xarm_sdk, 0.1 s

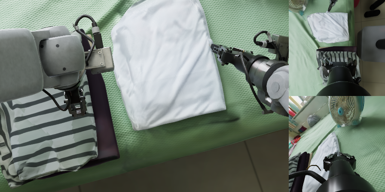R 595 -265 48, 69 32 -64, -6 -87 -49, 10. L 495 88 174, 14 -2 -99, -99 -1 -14, 88. Camera 126 12 1168, 31 -6 -95, -20 -98 0
right.set_servo_cartesian([594.9, -265.5, 47.6, -142.5, -35.7, -27.9])
right.set_gripper_position(95)
left.set_servo_cartesian([494.7, 88.3, 173.7, -171.8, -1.1, -89.7])
left.set_gripper_position(850)

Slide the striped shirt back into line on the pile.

right.set_servo_cartesian([600.5, -286.3, 44.8, -143.6, -36.2, -29.3])
right.set_gripper_position(5)
left.set_servo_cartesian([497.3, 119.4, 175.6, -171.9, -0.8, -88.8])
